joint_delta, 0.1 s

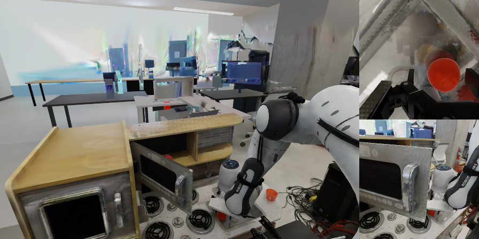R joints -20 67 5 -98 -49 172 72, 591 -107 -37, 13 -6 -99, 67 74 4, 70. Camera 6 306 720, 90 -27 -33, -29 -96 0

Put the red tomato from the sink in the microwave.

R500505499505499502500499
